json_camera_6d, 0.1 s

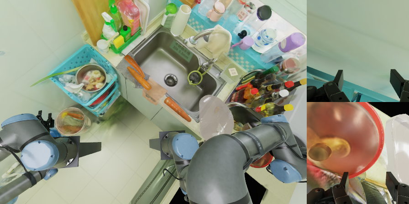R 530 213 782, -14 3 99, -97 -21 -13, 57. L -753 74 1044, -13 -93 34, -22 -30 -93, 71. Camera 1748, 14 -25 -96
{"right": {"position": [0.530, 0.213, 0.782], "rotation": [-0.206, 0.977, -0.063, -0.969, -0.212, -0.128], "gripper": 0.057}, "left": {"position": [-0.753, 0.074, 1.044], "rotation": [-0.966, 0.200, 0.166, -0.222, -0.301, -0.927], "gripper": 0.071}}

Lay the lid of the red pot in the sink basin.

{"right": {"position": [0.599, 0.253, 0.779], "rotation": [-0.175, 0.976, -0.130, -0.984, -0.178, -0.007], "gripper": 0.056}, "left": {"position": [-0.753, 0.074, 1.044], "rotation": [-0.966, 0.200, 0.167, -0.223, -0.301, -0.927], "gripper": 0.070}}
